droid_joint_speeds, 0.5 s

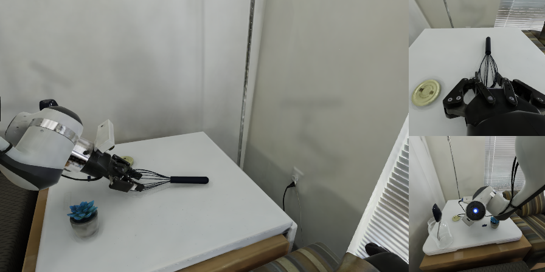R joints 30 64 -17 -85 -78 149 -46, 742 121 28, 61 -49 -62, -63 -78 -1, 53. Camera 318 -354 495, 77 46 -45, 53 -84 5

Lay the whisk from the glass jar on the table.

[0.00, -0.05, 0.01, -0.04, 0.02, -0.01, -0.03, 0.00]
